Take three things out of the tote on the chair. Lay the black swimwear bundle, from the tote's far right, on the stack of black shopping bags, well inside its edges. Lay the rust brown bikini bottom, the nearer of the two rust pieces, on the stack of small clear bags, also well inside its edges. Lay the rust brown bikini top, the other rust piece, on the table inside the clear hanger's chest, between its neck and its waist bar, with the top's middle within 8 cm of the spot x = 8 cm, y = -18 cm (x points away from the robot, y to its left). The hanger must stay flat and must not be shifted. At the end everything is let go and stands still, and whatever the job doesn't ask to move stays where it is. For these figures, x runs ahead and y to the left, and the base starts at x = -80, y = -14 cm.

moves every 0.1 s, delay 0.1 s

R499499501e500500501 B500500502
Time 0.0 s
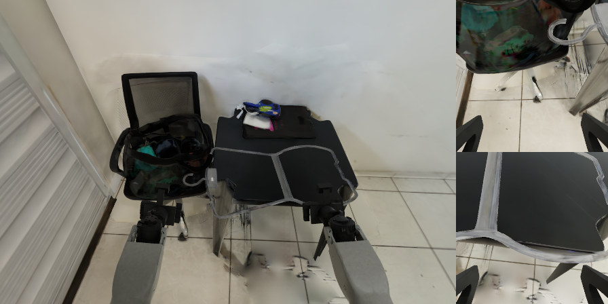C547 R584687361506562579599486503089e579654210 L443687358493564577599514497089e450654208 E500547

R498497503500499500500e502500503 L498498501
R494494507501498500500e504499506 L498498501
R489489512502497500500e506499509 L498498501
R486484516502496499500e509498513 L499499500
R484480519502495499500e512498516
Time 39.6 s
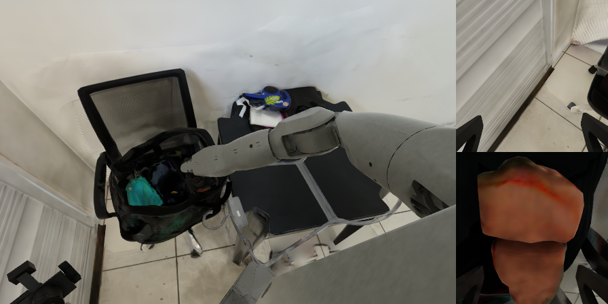C557 R477732350509599511589488543081e562619336 L376684260437564544566514574089e495651168 E451557

R500508500
R499507498
R500504498500500500460
R499501498500500500460e500504495
R499500499500500500460e501504496
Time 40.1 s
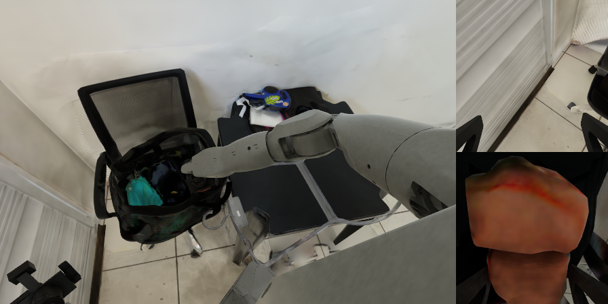C557 R477735351509599511589487543067e561620335 L376684260437564544566514574089e495651168 E451557

R501502497500500499460
R501501498500500499460
hold
hold
hold
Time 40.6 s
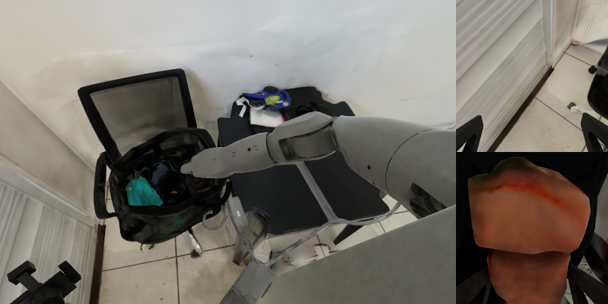C557 R477735351509599511590487542067e562620334 L376684260437564544566514574089e495651168 E451557

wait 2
R498490499499499502490
R497481500499498504490
R496469501500497507490
R499462509501498507490
R500454512502499508490
R496448512502498509490
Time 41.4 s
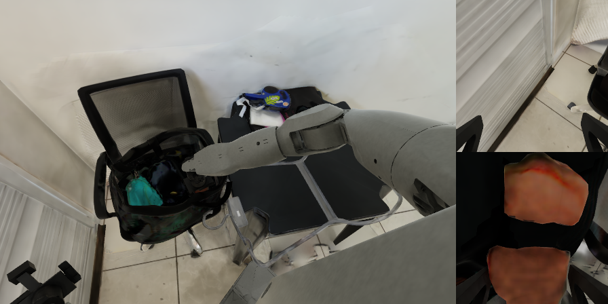C557 R475725347501600510588494547067e568616338 L376684260437564544566514574089e495651168 E451557

R493441510502497510490
R493439510502497510490
R494438510502497510490
R494439510502497509490
R497439512502498509490
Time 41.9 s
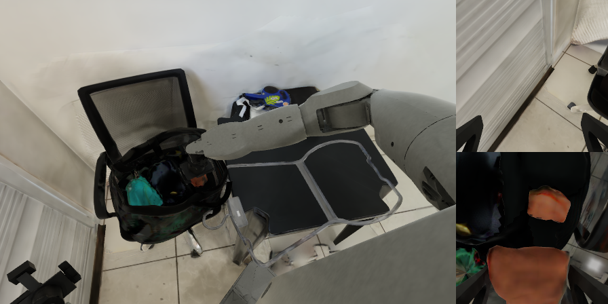C557 R472698349485598511585507553067e581605346 L376684260437564544566514574089e495651168 E451557

R499439514502499509490
R510443523503501508490
R519448531503503507490
R527465535503505504490e532466509
R529478535503506502490e528471506
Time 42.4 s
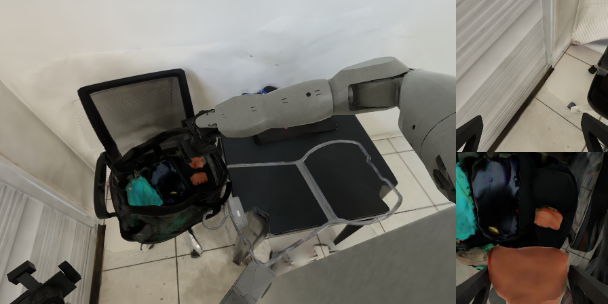C557 R474672356472595513583517553067e593593352 L376684260437564544566514574089e495651168 E451557

R526483533502506501490
R528490529501506500490
R528494529501507500490
R530497530501507500490
R521499520501505500490
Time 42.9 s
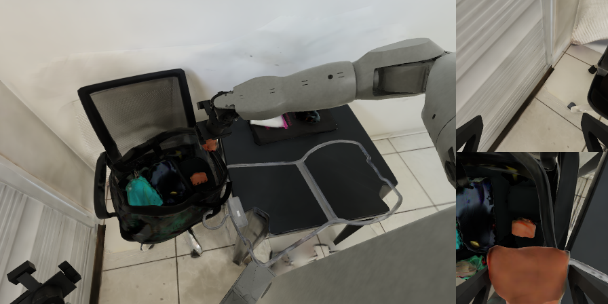C557 R486668370472595518588517545067e604584353 L376684260437564544566514574089e496651168 E451557

R521500522501505499490
R523500525501506498490
R528501529500507498490
R521500522501505499490
R523500524501505498490
